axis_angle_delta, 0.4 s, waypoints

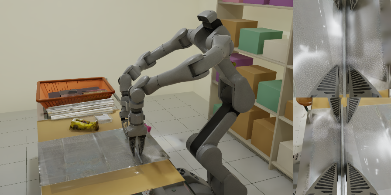R 498 50 22, 3 41 -91, 100 -5 1, 27. L 513 230 18, 0 0 -100, -100 4 0, 27. Base. Camera 900 1572 841, -29 -89 -34, -95 31 0

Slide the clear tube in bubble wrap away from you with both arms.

right position: 0.6 -0.3 0.4; rotation: -0.64 -0.37 -0.67 0.2; gripper: 1.2
left position: -0.5 -0.2 0.3; rotation: -0.65 0.19 -0.74 0.5; gripper: 1.1
base: 0.0 0.0 0.0
